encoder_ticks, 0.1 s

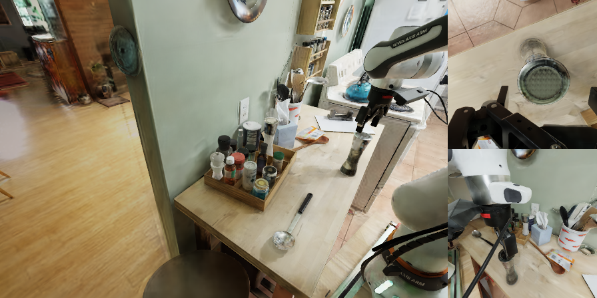R joints -28 -21 -17 -141 -5 122 -35, 305 -305 219, 0 0 -100, 13 99 0, 88. Camera 37 566 629, 66 -49 -57, -59 -81 0
1730,1812,1858,441,1993,3438,1652,88

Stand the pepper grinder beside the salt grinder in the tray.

1730,1820,1857,441,1993,3444,1651,88
